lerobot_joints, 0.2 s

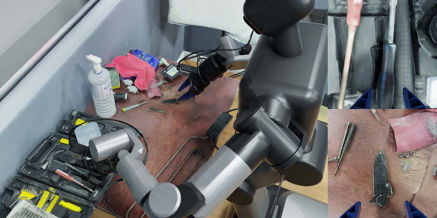R joints 1 -41 24 -128 160 -62 108, 353 -169 47, 58 25 -78, 39 -92 0, 45. L joints -38 64 -38 -95 -126 -69 -128, 465 325 74, 36 2 -93, 5 -100 0, 32. Camera 22 746 1131, 26 -58 -77, -91 -41 0
{"right_j1.pos": 1.1, "right_j2.pos": -40.8, "right_j3.pos": 23.6, "right_j4.pos": -128.5, "right_j5.pos": 159.9, "right_j6.pos": -61.9, "right_j7.pos": 108.1, "right_grip.pos": 44, "left_j1.pos": -38.3, "left_j2.pos": 63.6, "left_j3.pos": -37.9, "left_j4.pos": -94.8, "left_j5.pos": -125.7, "left_j6.pos": -69.1, "left_j7.pos": -127.6, "left_grip.pos": 31}

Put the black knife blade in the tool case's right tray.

{"right_j1.pos": 1.1, "right_j2.pos": -40.8, "right_j3.pos": 23.6, "right_j4.pos": -128.5, "right_j5.pos": 159.9, "right_j6.pos": -61.9, "right_j7.pos": 108.1, "right_grip.pos": 45, "left_j1.pos": -37.2, "left_j2.pos": 70.8, "left_j3.pos": -34.0, "left_j4.pos": -105.7, "left_j5.pos": -121.4, "left_j6.pos": -73.7, "left_j7.pos": -131.7, "left_grip.pos": 31}
